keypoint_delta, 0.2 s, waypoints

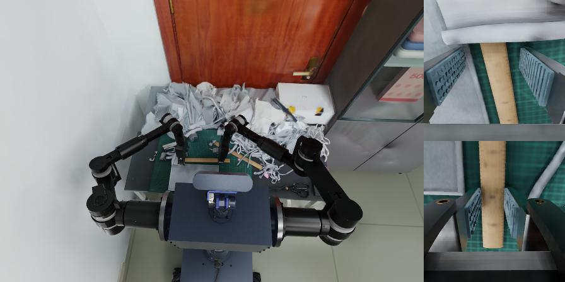R 33 1339 616, -13 99 0, 2 0 100, 25. L -179 1340 618, 0 100 0, 22 0 97, 57. Camera 1360, -1 87 49, 100 1 0

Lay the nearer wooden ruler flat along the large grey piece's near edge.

R521494496505502525503501474 L500500500499500496501500504
